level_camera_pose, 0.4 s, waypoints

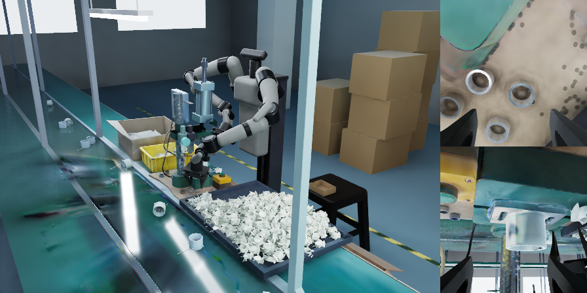R -28 682 1868, -48 72 -49, 72 1 -69, 55. L -108 769 1603, -4 98 20, 93 11 -34, 53. Camera 823, 0 34 94, 100 0 0
R493670717452572451572501431055 L473692651496598520593511466053

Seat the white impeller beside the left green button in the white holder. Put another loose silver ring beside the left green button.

R500677687451567444576501435055 L473693650496598520593510466054
